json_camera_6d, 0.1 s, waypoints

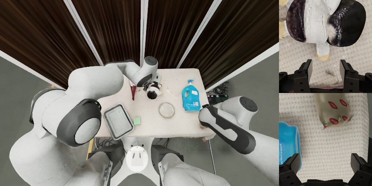R 437 168 716, 0 38 92, -6 92 -38, 76. L 58 -50 855, -1 38 93, -31 88 -36, 43. Camera 861, 1 -38 -92
{"right": {"position": [0.437, 0.168, 0.716], "rotation": [0.998, 0.059, -0.024, -0.063, 0.922, -0.382], "gripper": 0.076}, "left": {"position": [0.058, -0.050, 0.855], "rotation": [0.952, 0.289, -0.102, -0.306, 0.881, -0.361], "gripper": 0.043}}

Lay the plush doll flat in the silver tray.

{"right": {"position": [0.436, 0.168, 0.716], "rotation": [0.998, 0.062, -0.019, -0.064, 0.922, -0.381], "gripper": 0.076}, "left": {"position": [0.064, -0.042, 0.886], "rotation": [0.954, 0.278, -0.109, -0.299, 0.882, -0.364], "gripper": 0.043}}
